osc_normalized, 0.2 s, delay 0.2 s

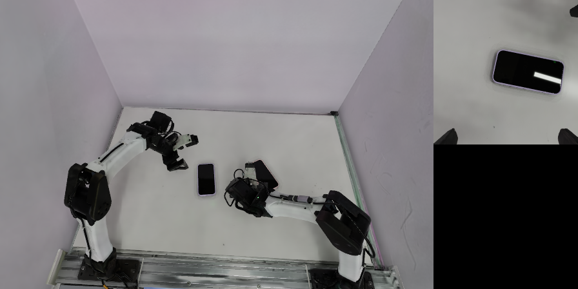R 327 -82 65, 73 -1 -68, 1 100 -1, 95. L 396 178 147, 15 -50 -85, -95 -31 2, 93. Camera -117 17 992, 56 3 -83, 5 -100 0

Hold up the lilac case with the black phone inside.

[0.005, 0.171, -0.018, 0.005, 0.012, 0.020, -1.00, 0.000, 0.000, 0.000, 0.010, 0.001, 0.007, -1.00]
